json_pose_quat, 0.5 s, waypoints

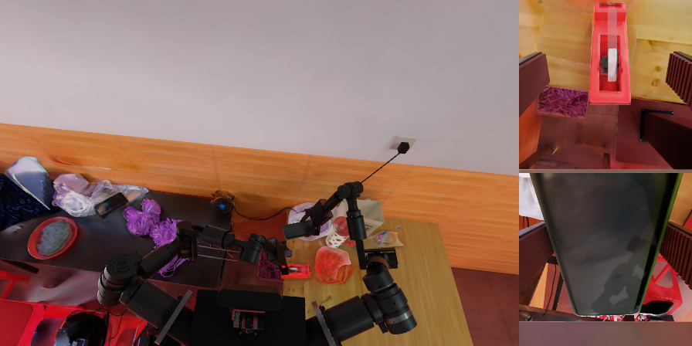R 434 -244 134, -9 32 -94, -96 -27 0, 78. L 251 -169 148, 4 -47 -88, -100 -8 0, 85. Camera -146 -12 1464, 57 1 -82, 6 -100 3
{"right": {"position": [0.434, -0.244, 0.134], "rotation": [0.101, -0.786, 0.594, 0.134], "gripper": 0.078}, "left": {"position": [0.251, -0.169, 0.148], "rotation": [0.163, 0.714, -0.657, 0.178], "gripper": 0.085}}

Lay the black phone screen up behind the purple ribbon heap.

{"right": {"gripper": 0.064}, "left": {"position": [0.369, -0.164, 0.192], "rotation": [0.140, 0.763, -0.607, 0.174]}}
